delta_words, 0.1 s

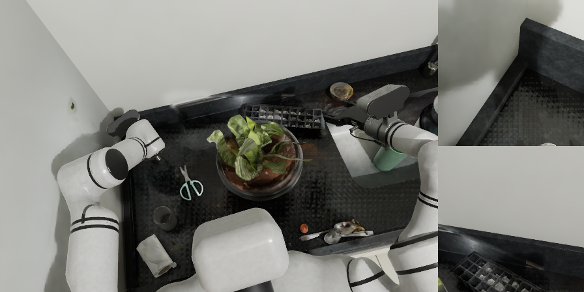R 243 713 483, -35 57 74, 90 -2 44, 62. L -359 883 490, -36 84 41, 75 0 66, 52. Camera 960, -10 87 48, 99 11 0

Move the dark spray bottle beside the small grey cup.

L right 1 down 7 tipaway 0 open 1
